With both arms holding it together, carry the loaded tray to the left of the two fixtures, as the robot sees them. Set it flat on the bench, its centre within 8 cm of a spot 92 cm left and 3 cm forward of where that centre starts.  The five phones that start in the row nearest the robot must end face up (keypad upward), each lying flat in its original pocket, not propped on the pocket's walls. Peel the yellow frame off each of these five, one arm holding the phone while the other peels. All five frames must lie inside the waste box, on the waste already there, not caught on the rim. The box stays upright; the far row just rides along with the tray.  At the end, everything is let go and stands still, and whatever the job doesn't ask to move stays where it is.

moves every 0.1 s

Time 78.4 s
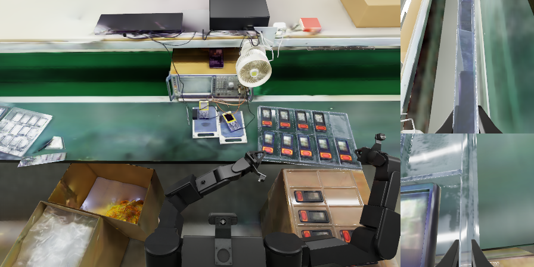C556 R675750393492571570596525486010e653736288 L569751395584500554500600500014e458779357

R464446495503502498491 L465447514505504499490e468465517
R461451496502501498491 L463451513505503500490
R460464501502498498491 L462465506503500500490
R460476504502496498491 L461476501503497500490
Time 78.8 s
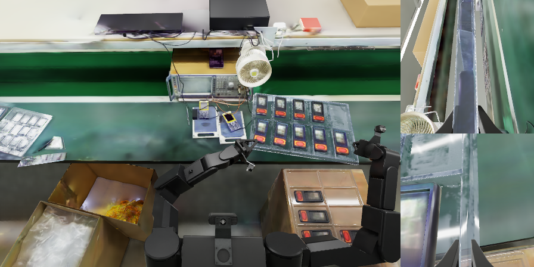C556 R662732391495569572595524483010e654732286 L556734397587497550501600503014e447769361

R464488506500496499491 L465486498502497501490
R461499511500494499491 L463495497502495501490
R459506514500493500491e498503513 L460500493502493501490
R461508512499493500491e498501512 L462505492500493501490
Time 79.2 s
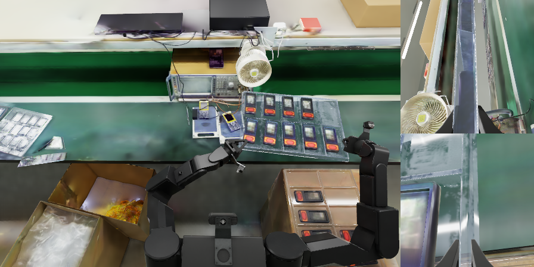C556 R650730394492568573597524489010e653733289 L544730394584497554500600506014e437768359

R460507510498493500491 L462506492500494500490
R458506511499493500491 L461505493500494500490
R459505512500493500491 L461505494500494501490
R459506511499494500491 L461504495500494501490
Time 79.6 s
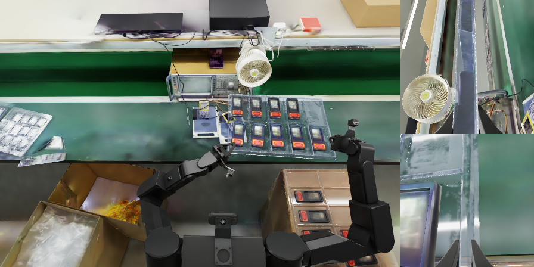C556 R636730397487569572597524495010e652735294 L531731391581497559500600505014e427771354

R458504510499494500491e496500519 L461503494500494500490
R458503511500494500492e496498518 L461502495501494500490
R458504510499494500492 L462503495500494500490
R457503510499494500491 L460503495500494501490
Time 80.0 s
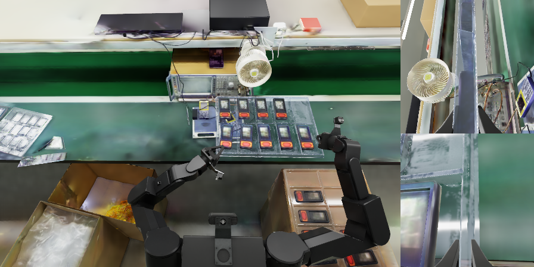C556 R623730400483569571597524500010e651734300 L518731388577497563500600505014e417772347

R458503511500494500492 L461501495501494501490
R458503510500494500492 L461501495501494500490
R458503509499495500491e493494523 L461502495500494500490
R458502509499495500492e492491523 L461502496500494500490
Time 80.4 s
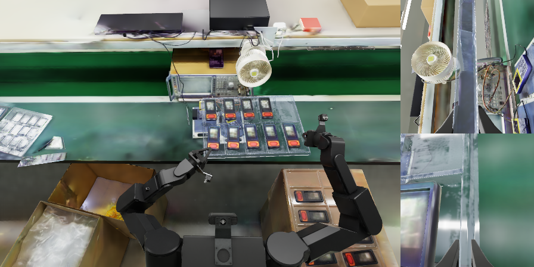C556 R608730403479568570597524505010e649735309 L504731386574497567500600505014e405771338

R459501508499495499491 L462501496500494501490
R458502509500495499492 L462501496500494501490
R458502510500495499491 L461502497500494501490
R458502508499495499491e488492526 L462502496500494500490
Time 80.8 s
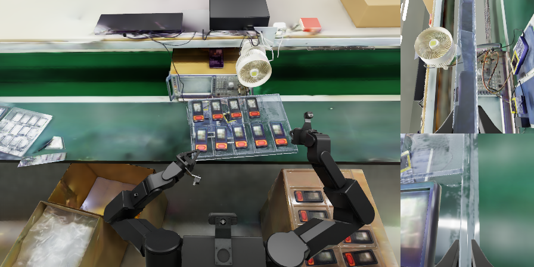C556 R594730406476568569597524510010e645734318 L491730383570497571500600505014e394768326

R457502508499494500491e487489525 L461501496500494500490
R458502508499494500491 L462500495500494501490
R458503509499495500491 L461501497500493501490
R458502509500496499491 L461501497500493501490
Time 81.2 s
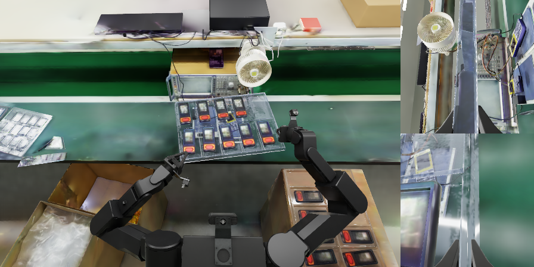C556 R582730408472568567596524515010e641731326 L480730381567496574500600505014e386765314

R459501508500496499491e482489526 L462501497500494501490
R459501507499495499491e482487525 L462501498500494501490
R459500507499495499491 L462502498499494501490
R459503508499495499491 L461501499499493501490
